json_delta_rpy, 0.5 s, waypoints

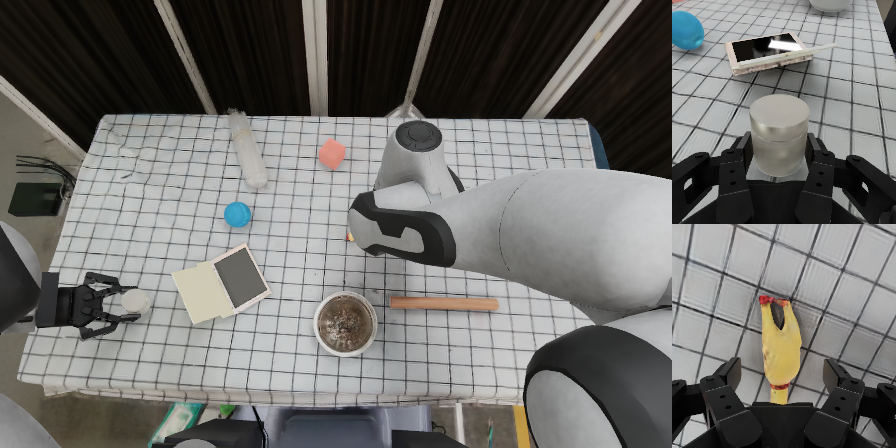R 536 -107 57, -1 2 -100, -95 -32 0, 72. L 318 430 47, 20 -77 -60, -97 -24 -2, 45. Camera 204 -8 830, 38 2 -92, 6 -100 1

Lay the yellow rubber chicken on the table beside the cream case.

{"right": {"position": {"x": 2.9, "y": -1.1, "z": -34.0}, "rotation": {"roll": -0.8, "pitch": -0.5, "yaw": 0.8}, "grip": 0.84}, "left": {"position": {"x": 0.1, "y": -0.8, "z": 0.4}, "rotation": {"roll": -0.2, "pitch": 0.0, "yaw": 0.0}, "grip": 0.05}}
